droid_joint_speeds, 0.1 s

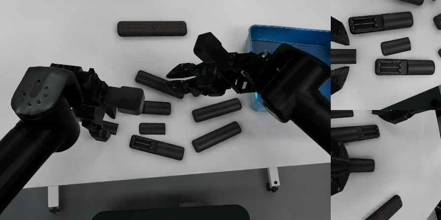R joints -43 -18 51 -88 -16 52 32, 516 67 49, 26 62 -74, 92 -38 0, 15. L joints -34 52 -49 -100 -15 19 -77, 406 222 16, -8 -28 -96, -97 26 0, 42. Camera 161 220 872, 31 -16 -94, -6 -99 14

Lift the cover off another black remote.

[0.00, 0.00, 0.00, 0.00, 0.00, 0.00, 0.00, 0.85, 0.01, 0.01, 0.01, -0.01, 0.00, 0.00, 0.01, 0.53]
